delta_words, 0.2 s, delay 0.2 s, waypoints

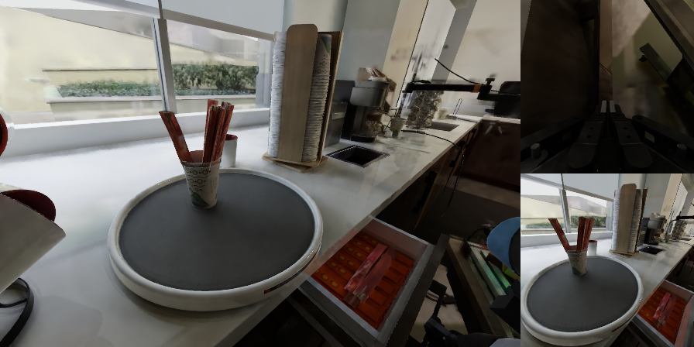R 338 425 204, 14 82 56, 61 37 -70, 1. Camera 309, 2 41 91, 100 -4 0

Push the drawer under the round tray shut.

R left 48 away 56 tipaway 0 close 1
